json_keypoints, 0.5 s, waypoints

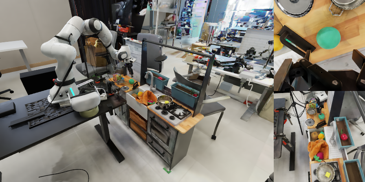R 673 156 215, 15 -7 -99, 34 94 -1, 86. Camera -124 -1055 890, 50 69 -52, 81 -59 0
{"arm": {"points": [654.8, 163.8, 333.4, 654.5, 105.9, 215.8, 690.5, 205.2, 214.2]}}

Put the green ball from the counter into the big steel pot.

{"arm": {"points": [656.6, 163.9, 255.4, 657.8, 107.2, 137.2, 694.0, 206.6, 137.2]}}
